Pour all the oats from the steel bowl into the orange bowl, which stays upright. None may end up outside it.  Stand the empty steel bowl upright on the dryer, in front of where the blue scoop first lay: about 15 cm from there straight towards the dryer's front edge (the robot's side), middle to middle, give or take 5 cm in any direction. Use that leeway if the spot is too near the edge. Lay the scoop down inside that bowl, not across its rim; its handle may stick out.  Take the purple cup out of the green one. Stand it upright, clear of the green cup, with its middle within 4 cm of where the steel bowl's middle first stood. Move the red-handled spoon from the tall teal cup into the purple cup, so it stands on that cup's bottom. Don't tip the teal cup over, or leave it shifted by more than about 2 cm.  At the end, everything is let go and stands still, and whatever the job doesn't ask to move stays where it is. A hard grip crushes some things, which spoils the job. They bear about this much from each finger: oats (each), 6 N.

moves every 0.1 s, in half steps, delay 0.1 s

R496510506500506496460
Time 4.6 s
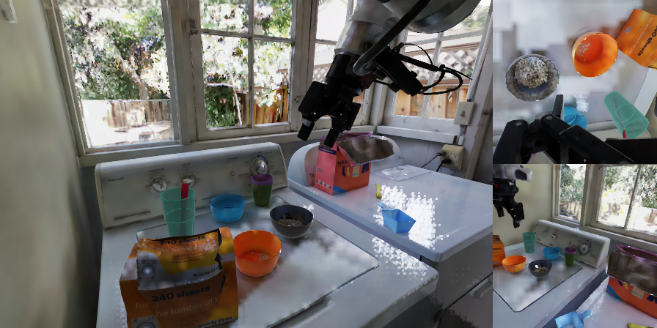C516 R535529370463593502424471442088e619450267

R491520513499512492460
R482542528496524482460
R475558542497532473460
R471570557496540467468
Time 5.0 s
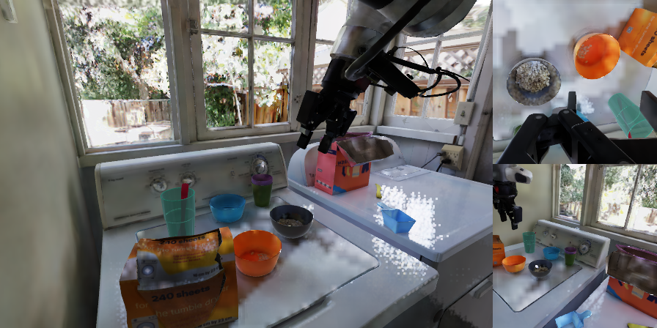C516 R533535372470595503417475450052e614448271

R466576566497544464478
R464578571496546462486
R461578575496546462500
R460578575495548465500
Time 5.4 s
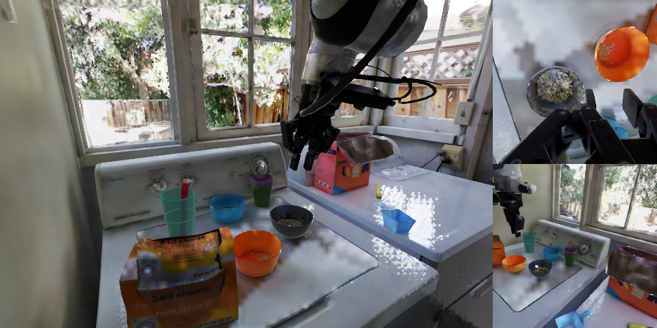C516 R529545377487599505406489467033e604447281

R458576576495548465500
R459576574495548465500
R460576571494548463500
R463576568492546464500
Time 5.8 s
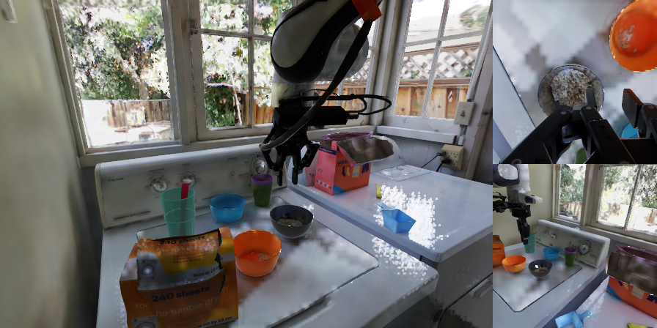C516 R524557386504600504401504489033e593448297

R463574568493546466500
R471554557495534474500
R474550554495526480500
R479542547497518484500
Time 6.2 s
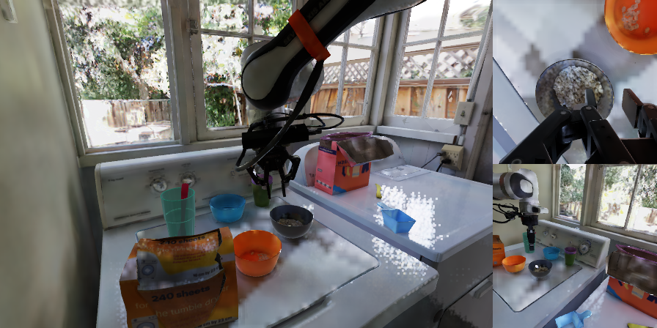C516 R519569394517599499402517508033e583454314

R484536542498514486500
R486532537499512487500
R490526531500510489500
R494516525500508489500
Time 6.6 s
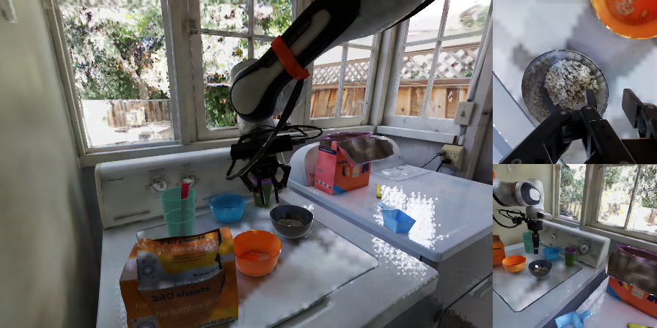C516 R516575398520598496403520512033e579459321

R499512522500506491500
R500508520500504491500
R502508519501504493500
R502508519501504493500
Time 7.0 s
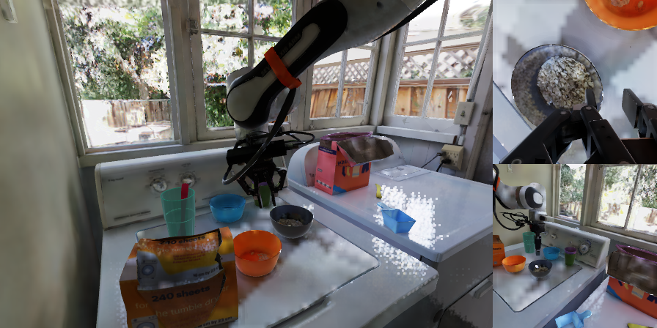C516 R515577400521598496403521513033e577461324

R502508519501504493500
R502508519501504493500
R504504514503502492500
R505500511503502492500
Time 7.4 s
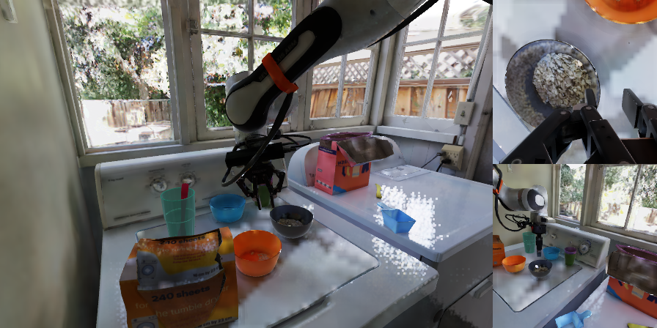C516 R515579402521598496403521513033e576462326

R506496508503502492500
R505494506502504495500
R508492507502504495500
R508494507502504495500
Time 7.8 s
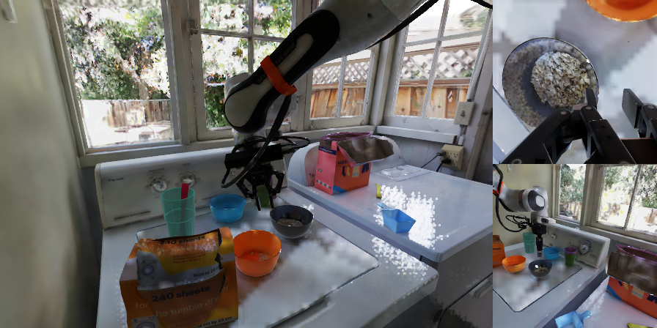C516 R515579403522598496403522514033e575463326

R507494506502502495500
R503496503
hold
hold
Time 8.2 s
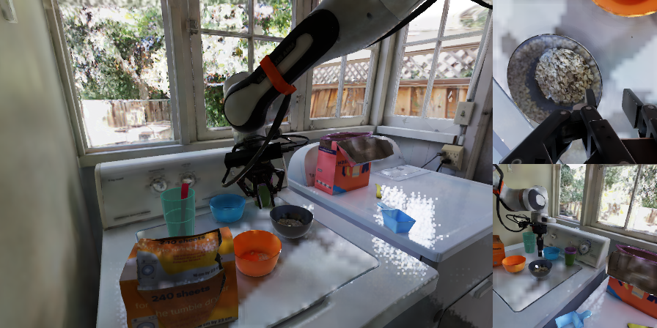C516 R515578403524597497404524514033e575463327

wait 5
R505516498
R510532498
R514546496
R515556495
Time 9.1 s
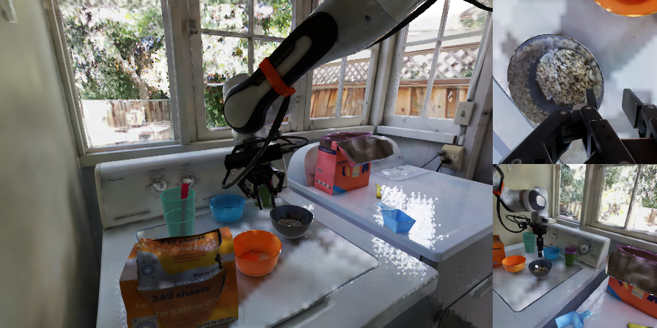C516 R517581403525597495404525514033e575464327

R512554497
R508546499
R502530499
R500516500
